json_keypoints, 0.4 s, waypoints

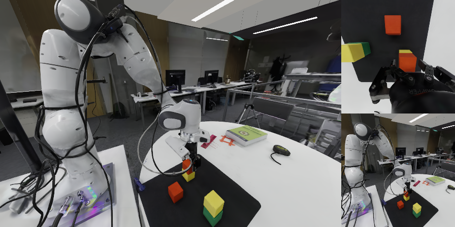R 441 -154 81, -1 -1 -100, -6 100 -1, 77. Camera 174 -492 540, 42 83 -37, 88 -46 -3
{"arm": {"points": [442.6, -153.2, 201.4, 444.3, -202.6, 81.9, 438.5, -106.1, 81.0]}}

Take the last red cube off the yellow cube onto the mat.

{"arm": {"points": [445.7, -156.8, 196.6, 447.2, -185.4, 76.6, 443.0, -127.9, 76.7]}}
